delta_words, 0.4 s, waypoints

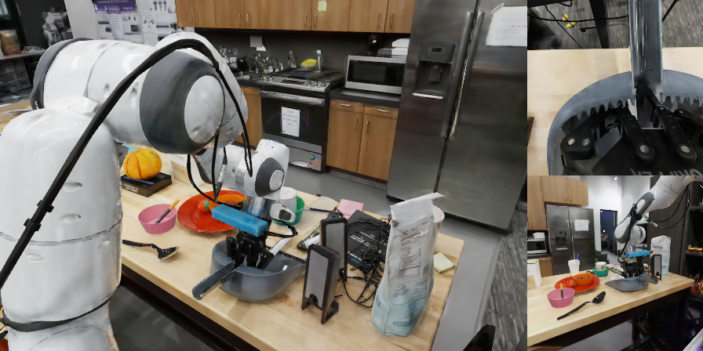R -75 599 647, -28 89 -36, -78 1 62, 30. Camera 623, -1 44 90, 100 3 0

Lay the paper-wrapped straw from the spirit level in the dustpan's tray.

R right 21 up 57 away 28 tipaway 0 open 40
